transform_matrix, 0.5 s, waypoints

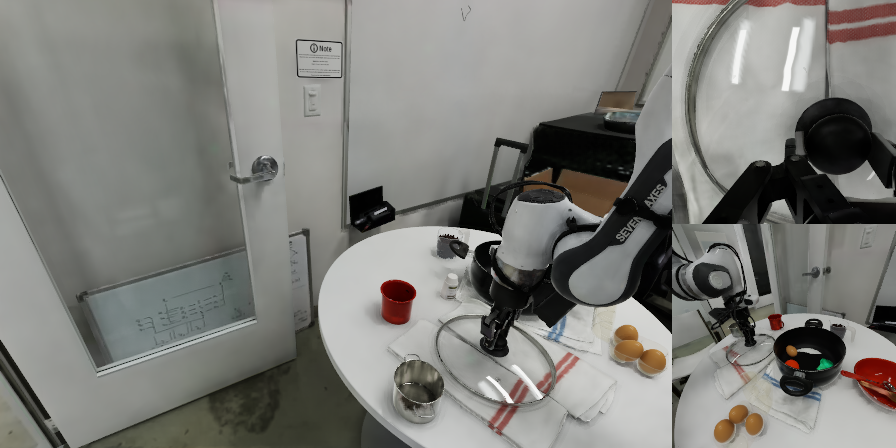R 541 126 64, -1 -1 -100, 1 100 -1, 45. Camera 329 717 612, 72 -52 -46, -58 -81 1
matrix: -1.000 0.010 -0.013 0.541 0.010 1.000 -0.012 0.126 0.013 -0.012 -1.000 0.064; gripper: 0.045

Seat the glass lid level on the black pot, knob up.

matrix: -1.000 0.008 -0.005 0.539 0.008 1.000 -0.003 0.127 0.005 -0.003 -1.000 0.118; gripper: 0.005
